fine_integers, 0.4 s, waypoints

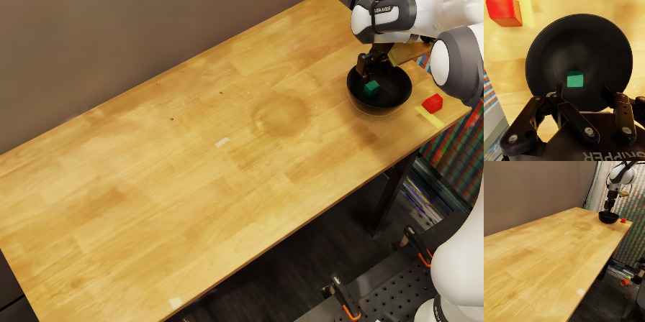R 599 -275 83, 1 3 -100, 3 100 3, 61. Camera -84 556 1181, 48 -29 -83, -52 -86 0
59928,-27534,8284,457,31357,420,6102

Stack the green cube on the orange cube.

60199,-27897,2624,703,31460,-4,6054
